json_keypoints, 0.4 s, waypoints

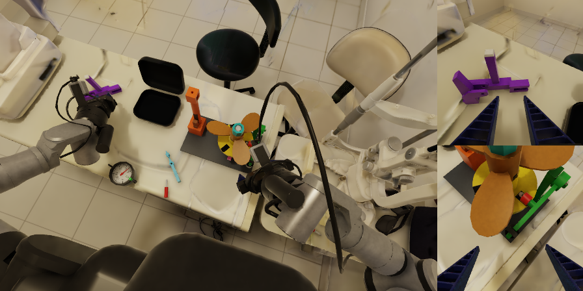R 354 -61 104, 42 37 -83, 68 -73 2, 103. L 459 546 74, 76 46 -45, 55 -84 7, 40. Camera 163 0 786, 32 10 -94, 31 -95 0
{"right": {"points": [303.3, -105.3, 203.1, 311.8, -16.2, 102.3, 395.3, -105.8, 104.7]}, "left": {"points": [367.6, 490.9, 127.8, 475.5, 521.3, 75.6, 442.8, 571.4, 71.5]}}

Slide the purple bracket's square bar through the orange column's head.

{"right": {"points": [303.0, -105.2, 203.0, 311.4, -15.9, 102.2, 395.4, -106.0, 104.7]}, "left": {"points": [378.6, 529.5, 134.8, 481.2, 566.7, 76.5, 444.5, 614.4, 73.6]}}
